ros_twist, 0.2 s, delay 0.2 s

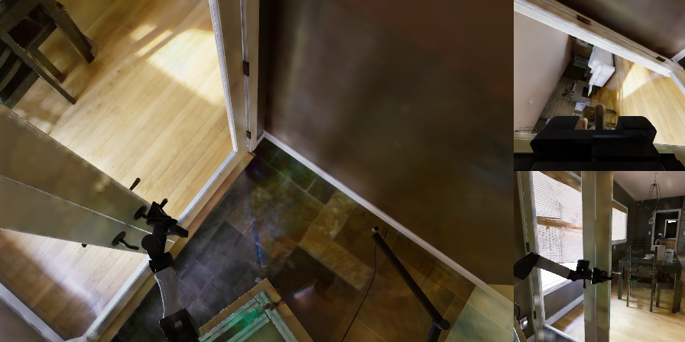R 504 448 191, 95 28 -14, -3 -36 -93, 18. Camera 400 -12 1663, 25 9 -96, 35 -94 1

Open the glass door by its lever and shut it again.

twist: {linear: {x: 0.001, y: 0.002, z: 0.002}, angular: {x: 0.00, y: 0.00, z: 0.00}}
gripper: {position: 0.014}
